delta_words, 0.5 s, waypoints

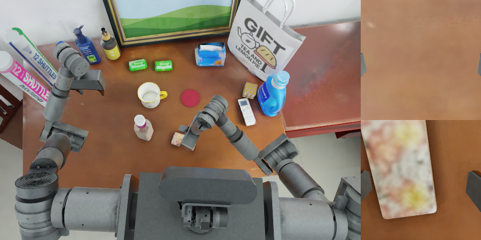R 30 1142 306, -17 98 9, 46 0 89, 68. L -366 1041 466, 0 100 -1, 100 0 -5, 80. Camera 1196, 0 95 32, 100 0 0

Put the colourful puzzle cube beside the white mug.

R right 66 up 28 away 49 tipaway 3 cw 34 tipleft 3 open 12 L right 1 up 1 away 2
